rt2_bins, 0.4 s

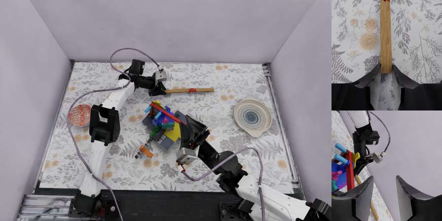R 277 -45 272, 67 72 18, 27 -46 84, 36. L 551 33 47, 9 -89 -45, -100 -9 -2, 17. Camera -5 10 909, 46 2 -89, 2 -100 0

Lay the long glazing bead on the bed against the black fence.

0 128 128 128 127 129 127 156 110 125 162 130 161 139 244
